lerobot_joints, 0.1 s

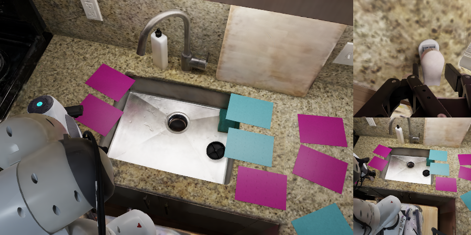R joints 43 -2 -8 -156 -1 154 -159, 326 233 26, 0 0 -100, 28 -96 0, 39. Camera -3 -165 1023, 46 5 -89, 12 -99 0
{"j1.pos": 42.9, "j2.pos": -2.3, "j3.pos": -7.8, "j4.pos": -156.0, "j5.pos": -1.3, "j6.pos": 153.5, "j7.pos": -159.2, "grip.pos": 49}

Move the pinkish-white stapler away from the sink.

{"j1.pos": 42.9, "j2.pos": -2.3, "j3.pos": -7.8, "j4.pos": -156.0, "j5.pos": -1.3, "j6.pos": 153.5, "j7.pos": -159.2, "grip.pos": 0}
